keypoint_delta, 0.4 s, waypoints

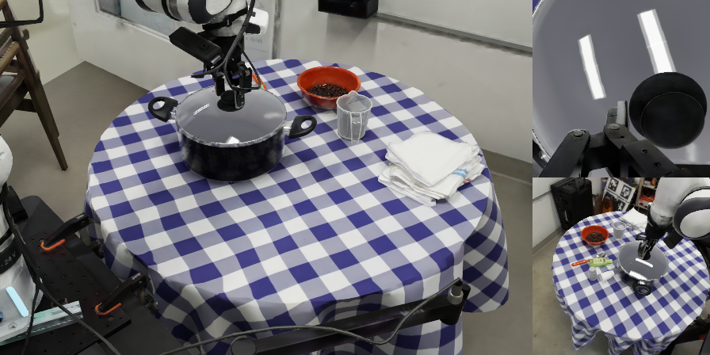R -82 735 1198, 0 100 0, -65 0 76, 61. Camera 884, 0 62 78, 100 0 0

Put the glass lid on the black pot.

R499457498514500483483499516
